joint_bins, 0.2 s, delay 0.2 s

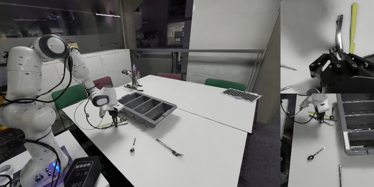R joints 31 22 -21 -145 28 163 14, 442 35 13, -1 -1 -100, 48 88 -2, 24. Camera 51 -684 650, 63 65 -42, 69 -72 -7

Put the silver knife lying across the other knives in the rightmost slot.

128 128 128 128 128 128 128 70
